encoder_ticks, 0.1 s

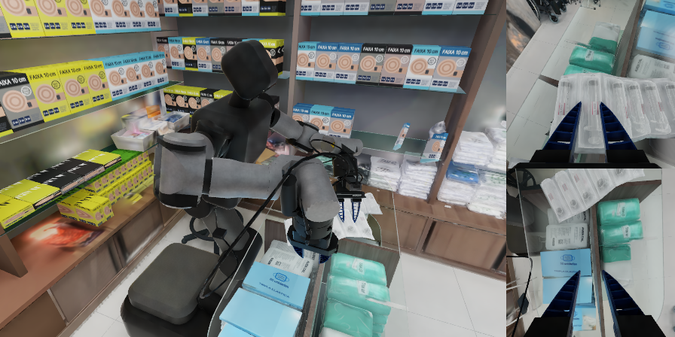R joints -79 -99 73 -106 63 -70 28, 341 -300 129, 3 31 -95, 100 -8 1, 42. L joints -49 40 -35 -101 -111 -69 -70, 431 -3 60, 21 -61 -76, -94 -34 1, 32. Camera 378 -844 693, -31 82 -48, 94 35 0
1154,927,2875,843,2761,1247,2364,42,1492,2508,1654,899,785,1262,1251,32

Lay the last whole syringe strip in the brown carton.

1154,927,2875,843,2761,1247,2364,43,1469,2523,1675,870,802,1234,1219,0
